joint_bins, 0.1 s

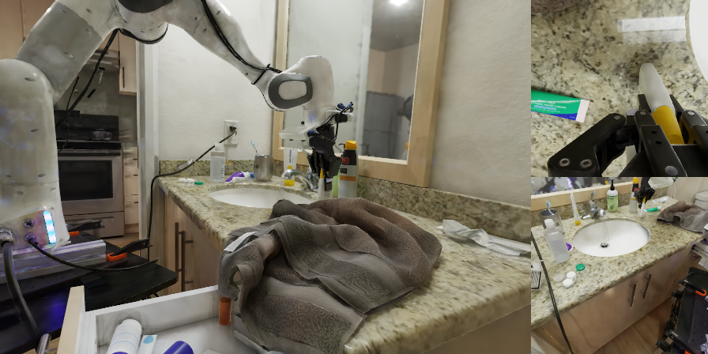R joints -23 34 -20 -96 18 138 -22, 460 556 67, 9 15 -99, -86 50 0, 22. Camera 813 -241 205, -57 81 -14, 81 58 4

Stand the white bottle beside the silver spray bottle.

128 128 128 129 128 128 128 17
